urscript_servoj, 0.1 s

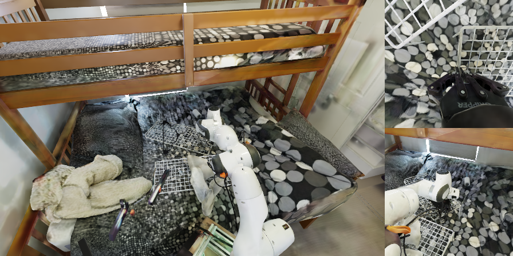R joints 59 46 -18 -74 11 121 26, 540 -533 169, 0 -7 -100, 97 24 -1, 7. Camera 73 351 1192, 45 -60 -66, -81 -59 -2
servoj([1.0306, 0.7958, -0.3229, -1.2874, 0.1982, 2.1154, 0.4544])
rq_move(236)

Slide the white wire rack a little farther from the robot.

servoj([1.0076, 0.8834, -0.3021, -1.1287, 0.2063, 2.0402, 0.4488])
rq_move(255)
